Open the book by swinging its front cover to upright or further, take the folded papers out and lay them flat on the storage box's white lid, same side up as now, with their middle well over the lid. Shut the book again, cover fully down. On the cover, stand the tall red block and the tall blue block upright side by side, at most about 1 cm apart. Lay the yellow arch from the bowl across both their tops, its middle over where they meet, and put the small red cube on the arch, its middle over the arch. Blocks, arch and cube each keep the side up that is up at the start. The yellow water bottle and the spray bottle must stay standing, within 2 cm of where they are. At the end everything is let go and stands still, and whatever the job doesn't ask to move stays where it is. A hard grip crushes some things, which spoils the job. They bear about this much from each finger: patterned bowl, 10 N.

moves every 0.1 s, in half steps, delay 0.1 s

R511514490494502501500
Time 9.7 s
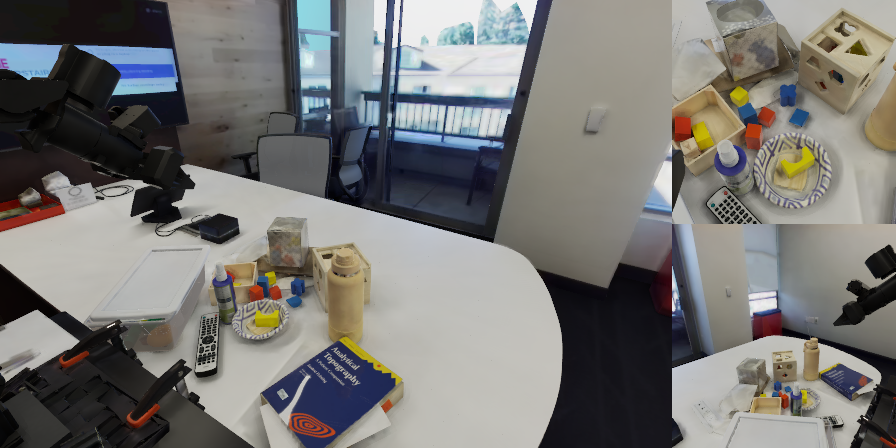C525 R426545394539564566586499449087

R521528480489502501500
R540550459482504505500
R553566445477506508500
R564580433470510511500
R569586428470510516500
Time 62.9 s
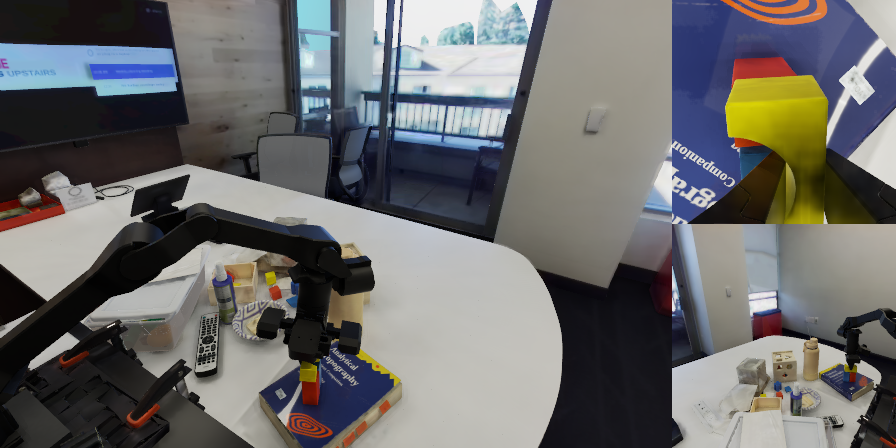C525 R484627364487599496402487513010

R500510500
R500510500
R500500500
R500500500
hold
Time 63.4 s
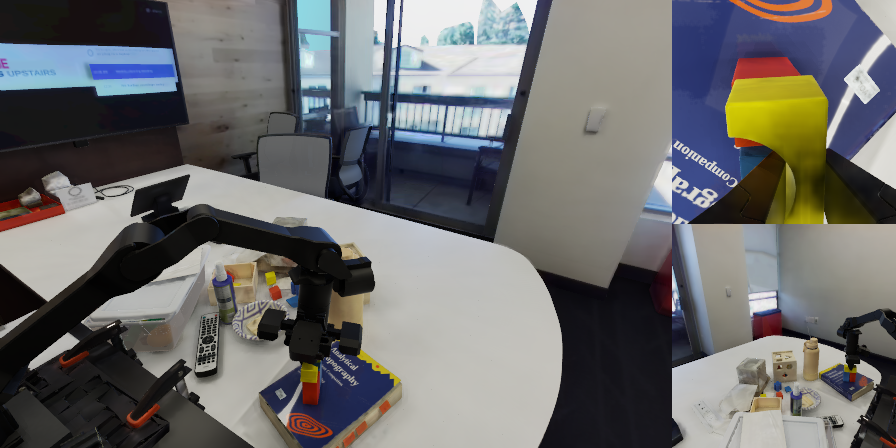C525 R485628364487599496402488513010

hold
hold
hold
R500500500500500500524
R500500500500500500524
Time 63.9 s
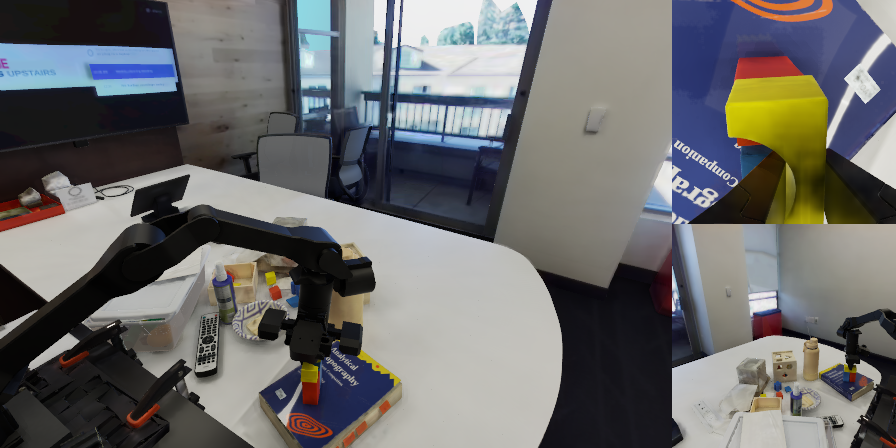C525 R485628364487599496402488513015

R500500500500500500514
hold
R498478501
R500460500
R500444500
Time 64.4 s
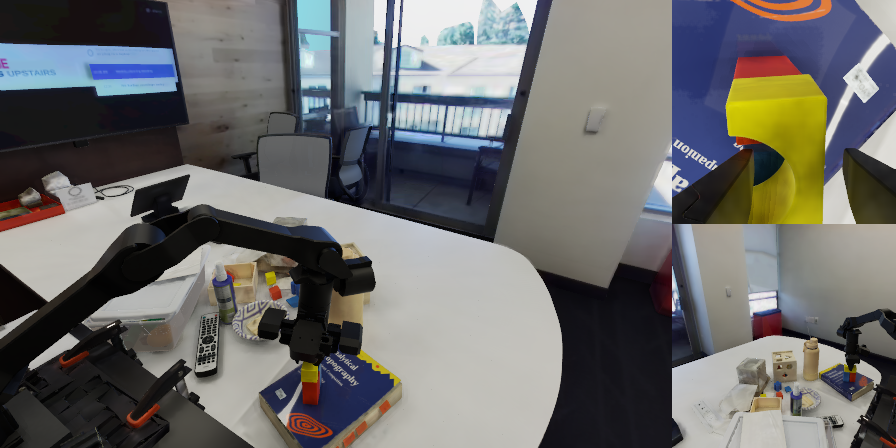C525 R485626364487599496402488513034

R500440500
R491440523504482491500
R483444545510464484500
R471466583511436478500
R462484605512420476500
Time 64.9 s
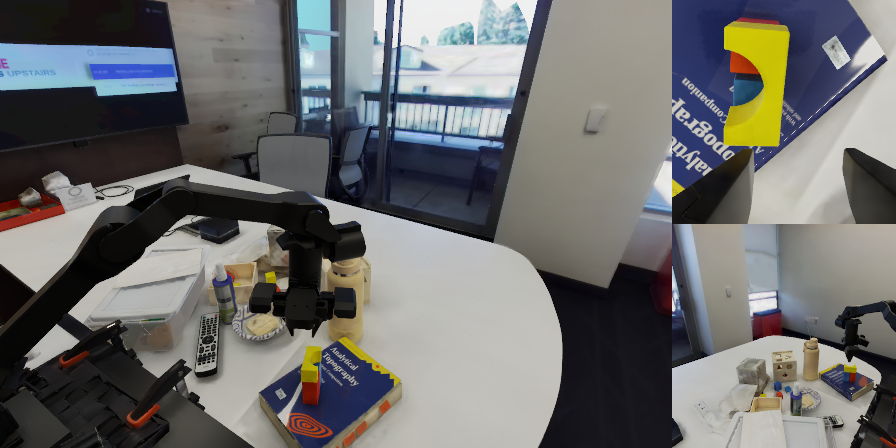C525 R482612370494600499400494496034

R456504620511410474505
R456512622509410475505
R456520622508412473507
R455524625508412471500
R456532627505414470505
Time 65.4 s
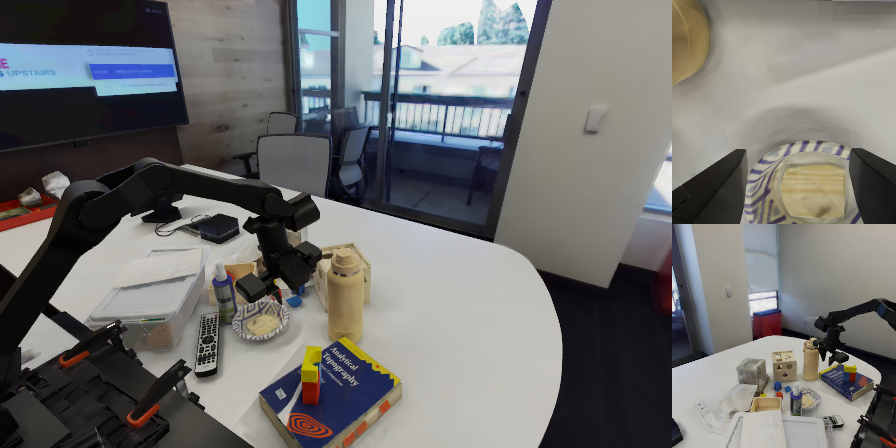C525 R471615400512599512432517429040

R455536625505416470500
R456540622505418470505
R457542621502420470500
R460546622501424468500
R459552621501428468500
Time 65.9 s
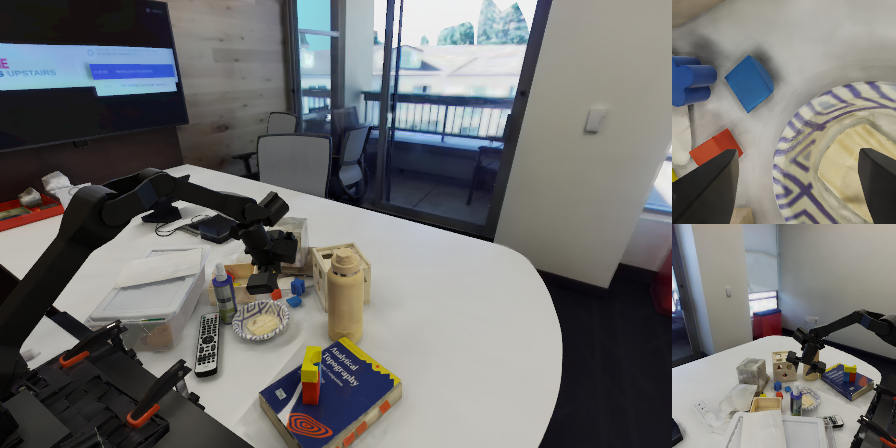C525 R460625431522593529502529404046

R466556603501438472500
R471556587499448476500
R484546556498466483500
R493536533497480490500
R498518514498490496500
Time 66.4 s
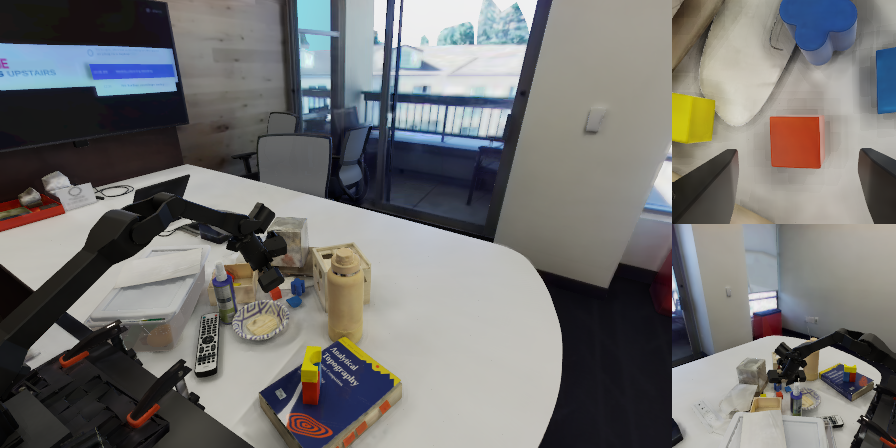C525 R452638452523589540550524417046

R503502505
hold
hold
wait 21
R501516502
R501530506500502500500
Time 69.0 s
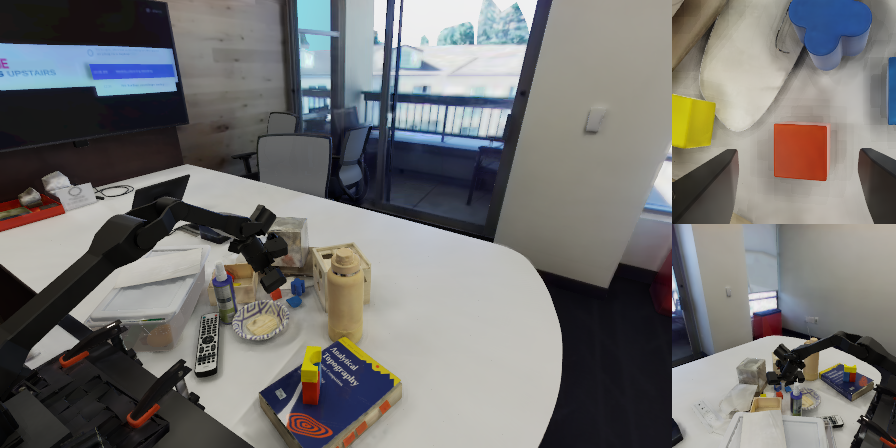C525 R453640453523589540552523418046

R501542506
R502544508499502498500
R500542509
R502536508
R504530507
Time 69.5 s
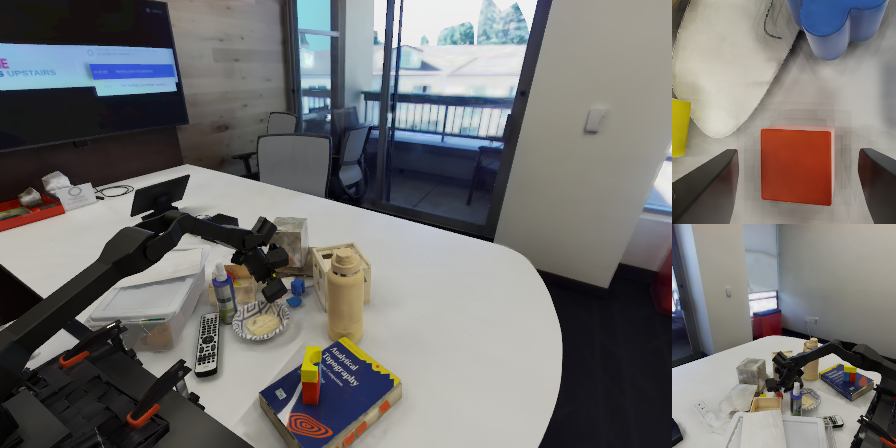C525 R453650455524589539551522417046

R503526505
R501516502501502502460
R500508500500500500460
R501502502500500500469
R500502500500500500473
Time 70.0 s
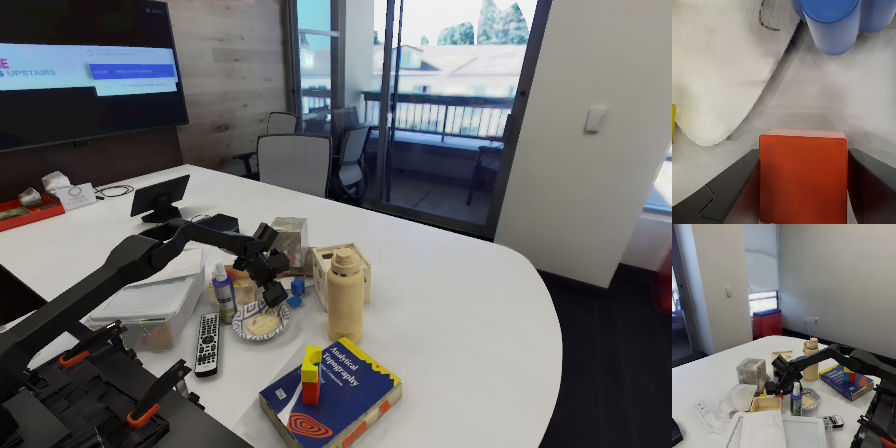C525 R453654456524589539551523417027

R500502500500500500474
R499502498500500500474
hold
hold
hold
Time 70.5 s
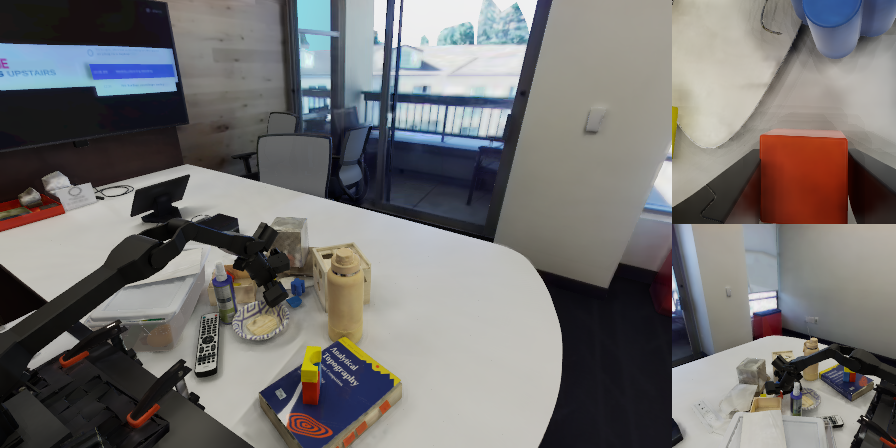C525 R453654456524588540551523417027

hold
R500480500
R499460498
R503428489502502499490
R508408485
R520410451503508496490
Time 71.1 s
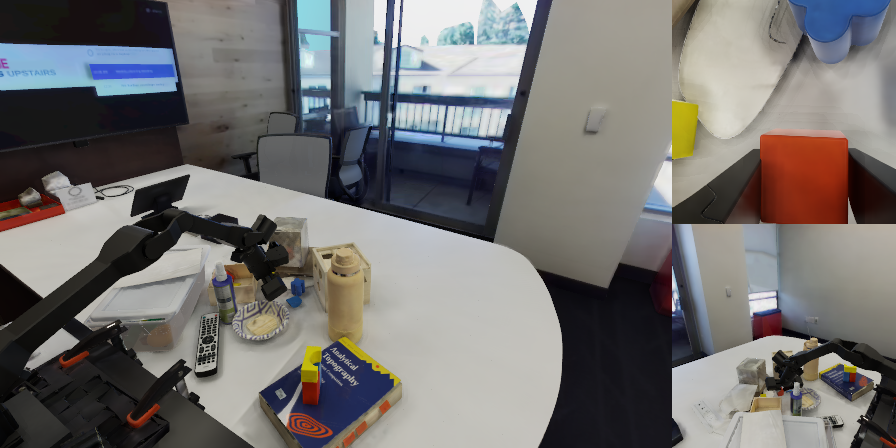C525 R453645455524589539551523417026

R531418421503512494490
R539434398502516495490
R540442396500516496490
R541448393498518496490
R542452390495518496490
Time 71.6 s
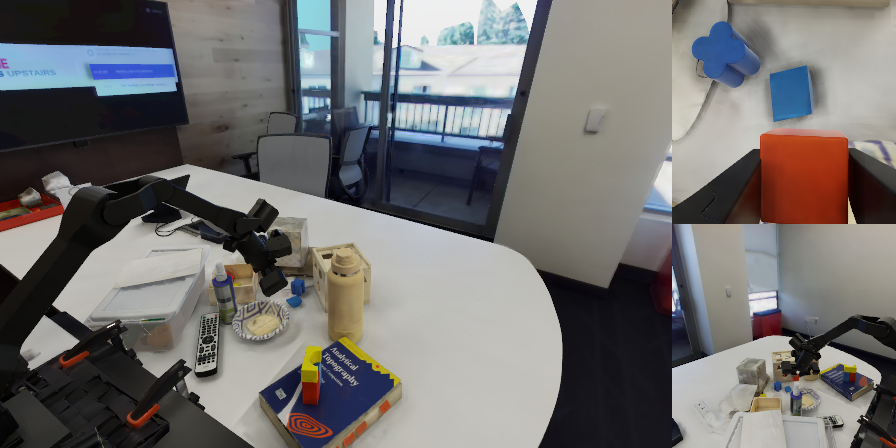C525 R461627433532588537541522412026

R544456389495520496490
R543460387495520496490
R540466387495522498490
R544466385495524498490
R544470385495524498490
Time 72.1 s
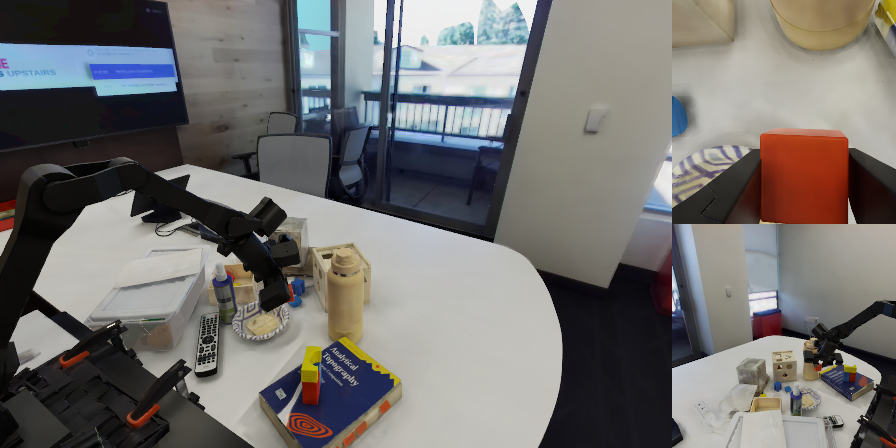C525 R471618405539588526525517405026

R544474385495524498490
R543480383493526499490
R543484383493528499490
R539496389492526502490
R537506397493524504490
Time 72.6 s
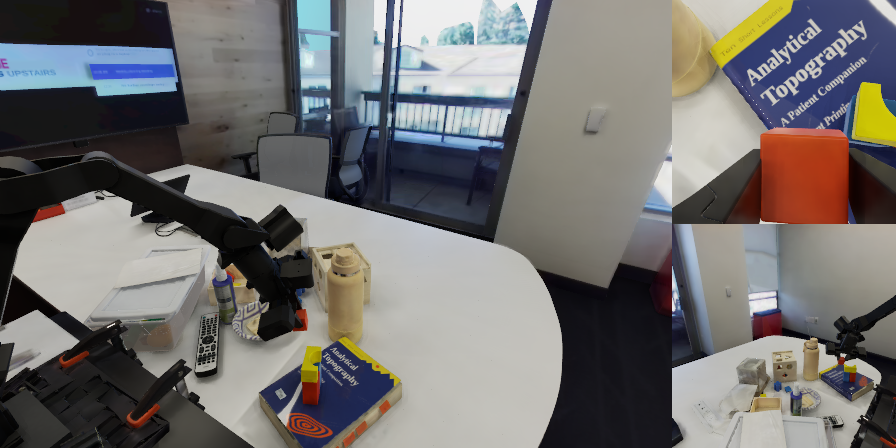C525 R482613376544589511503511401026

R527518430495516503490
R515528460496510505490
R504518487
R503504496
hold
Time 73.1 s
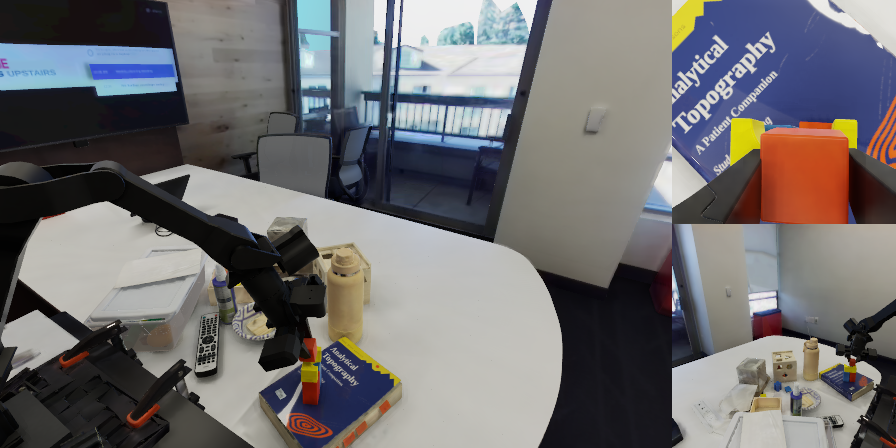C525 R486617363541591503492507401026

R501496502
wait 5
R501502502500500500505
R500504504
R497506508
R497506506
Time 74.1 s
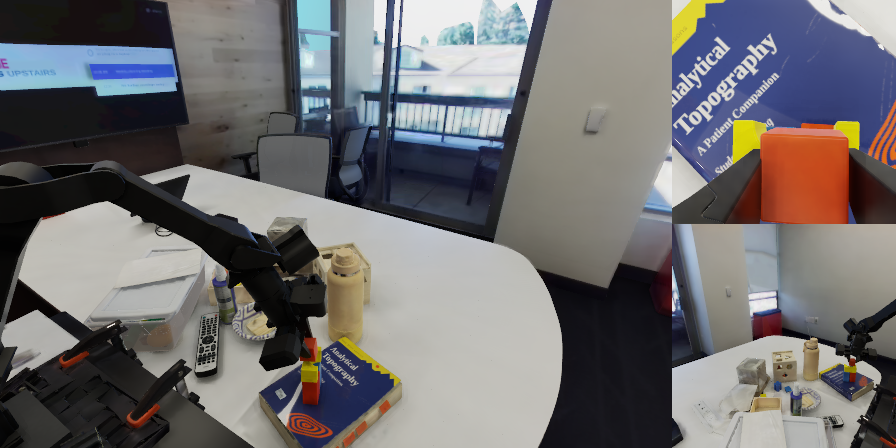C525 R487617364542591503493507401027

R499506503
R498510501
R499510503
R499510503
R498510501
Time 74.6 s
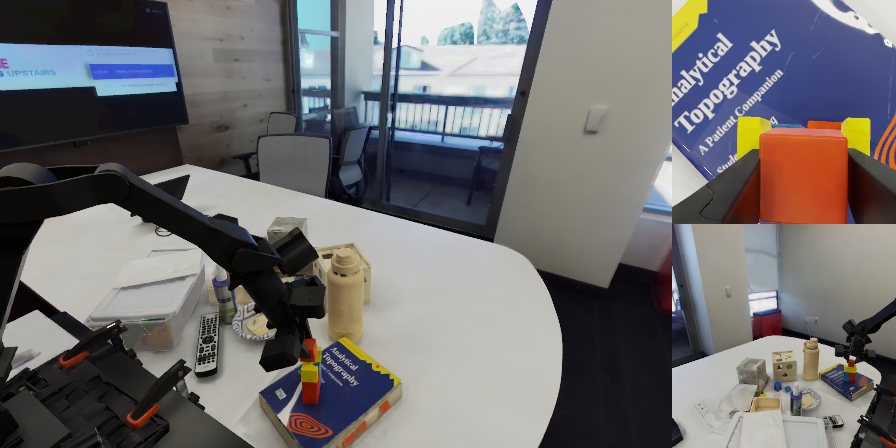C525 R486619365542591503493507401027

R499510498
R500510500
R500512500
R500500500
R500500500
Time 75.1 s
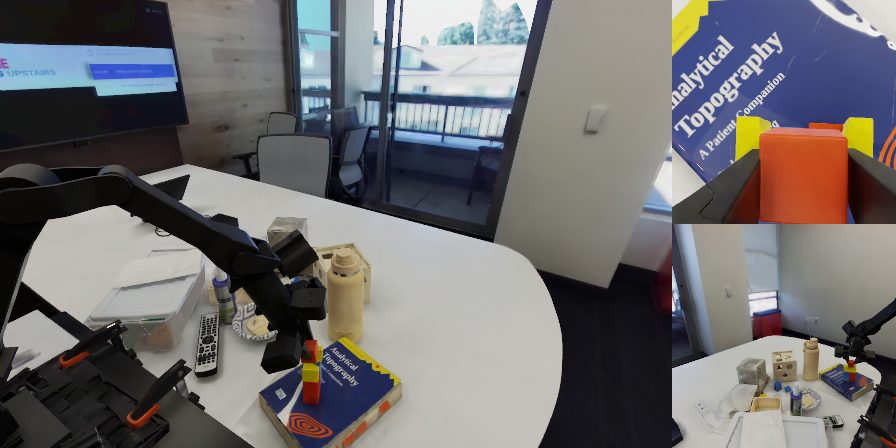C525 R487620365543590504493507401027

hold
hold
hold
R498502501500500500524
R499502498500500500524
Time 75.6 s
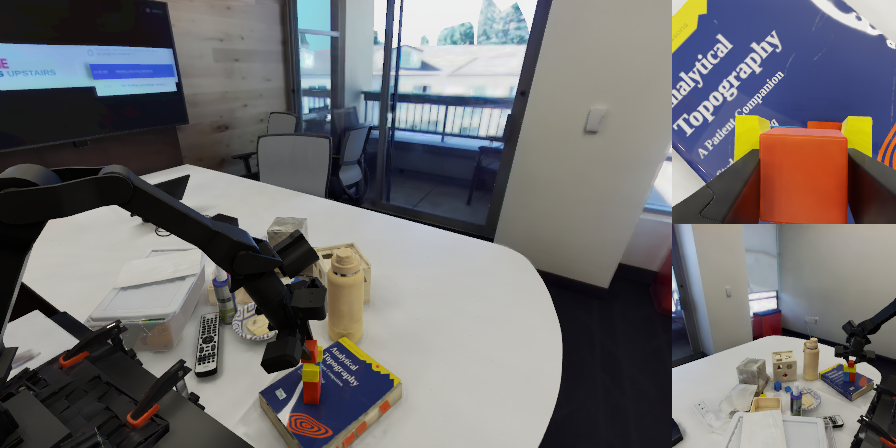C525 R487620365542591503493507401031

R497502499500500500515
hold
R492480497
R487460496
R479446491
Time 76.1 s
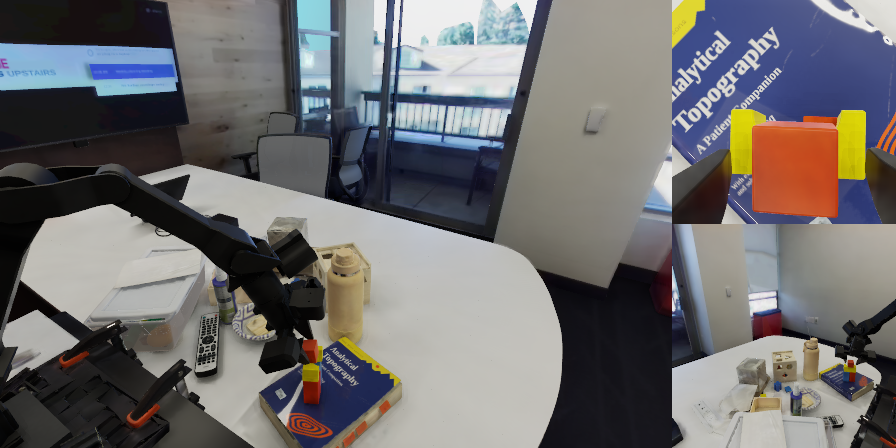C525 R486618364542591503493507401051

R474444489
R459442481
R444442475
R448456478
R461468482
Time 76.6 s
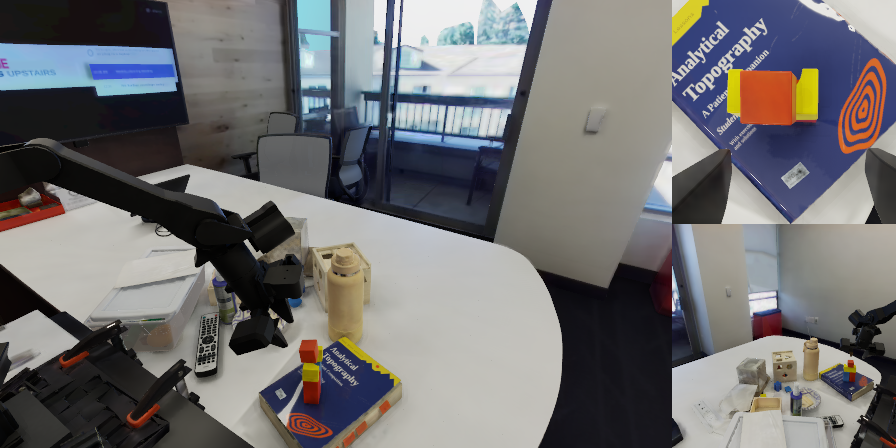C525 R476604360542591503493507401051

R481484490
R494494497
hold
hold
hold
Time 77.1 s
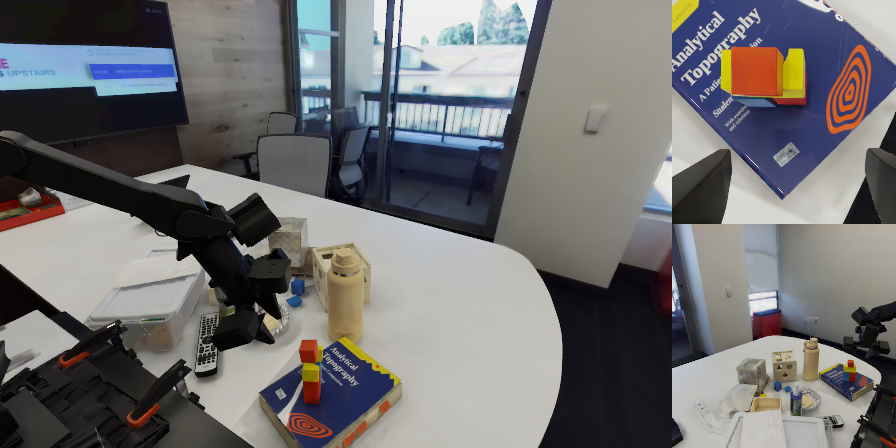C525 R473601359542591503493507401051

hold
hold
hold
hold
hold
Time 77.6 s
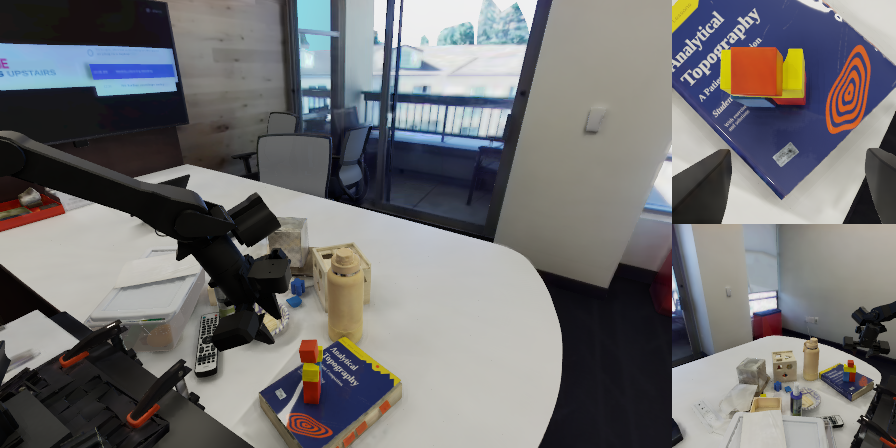C525 R473601359542591503493507401051

hold
hold
hold
hold
hold
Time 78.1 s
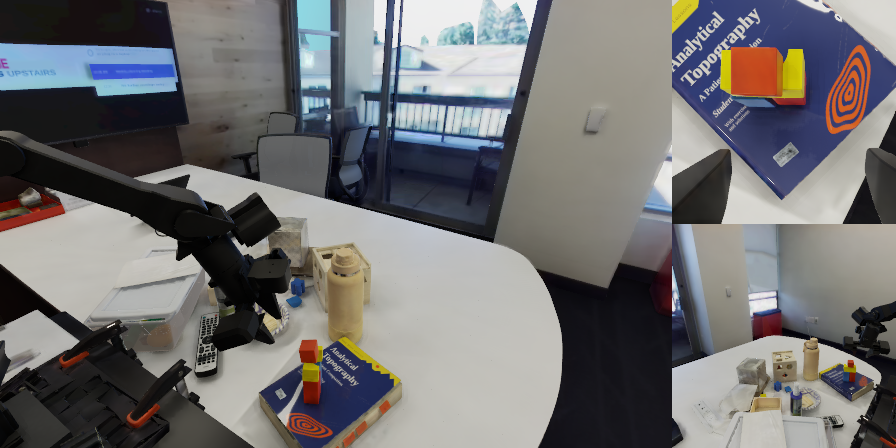C525 R473601359542591503493507401051

done
